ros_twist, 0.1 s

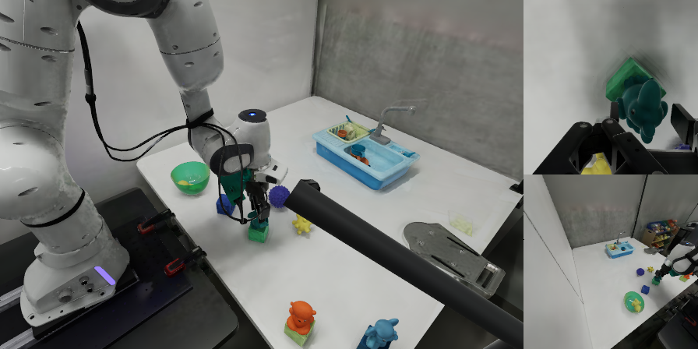R 440 -74 105, 2 -1 -100, 29 96 0, 56. Camera 62 -545 752, 50 60 -63, 77 -64 0

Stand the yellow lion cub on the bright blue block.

twist: {linear: {x: -0.002, y: 0.015, z: 0.132}, angular: {x: 0.00, y: 0.00, z: 0.00}}
gripper: {position: 0.056}
